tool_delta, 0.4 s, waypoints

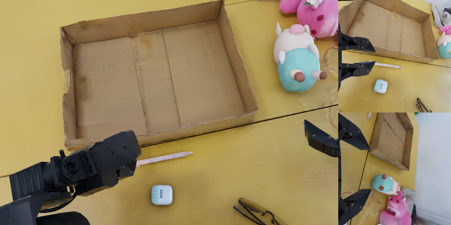R 326 624 304, -37 55 74, 89 -2 46, 108. L -91 668 218, 28 84 46, 37 34 -86, 28. Camera 761, 0 90 43, 100 0 0

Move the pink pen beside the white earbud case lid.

L535532542491496521499
